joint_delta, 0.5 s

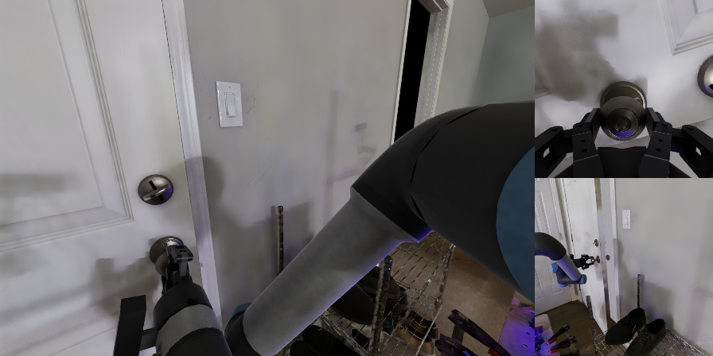R joints -132 -34 86 -232 -141 -73, 543 519 205, 100 -5 0, -1 -29 96, 50. Camera 154 553 466, 79 -55 -26, -58 -81 -4

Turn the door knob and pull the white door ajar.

R530497506494444646460
